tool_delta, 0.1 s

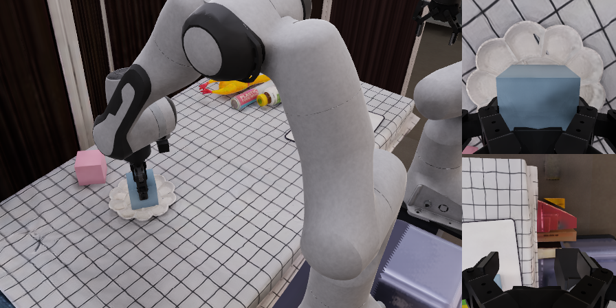R 584 533 1216, 0 100 0, 78 0 -63, 85. L -232 790 869, 0 100 0, 28 0 -96, 64. Camera 840, 0 62 79, 100 0 0

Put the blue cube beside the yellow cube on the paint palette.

L500500500500500500521
